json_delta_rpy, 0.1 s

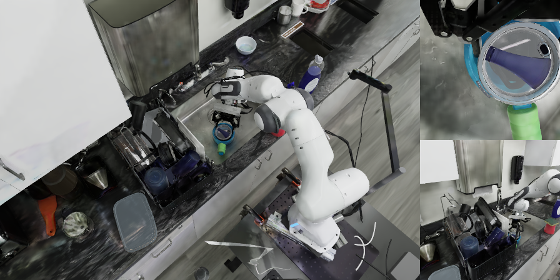R 585 -100 -88, -31 47 -83, -88 -47 5, 86. Camera 46 510 1354, 34 -32 -89, -68 -73 0

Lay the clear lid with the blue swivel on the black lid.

{"arm": {"position": {"x": -1.3, "y": -0.1, "z": 2.1}, "rotation": {"roll": -0.4, "pitch": 0.3, "yaw": 0.0}, "grip": 1.00}}
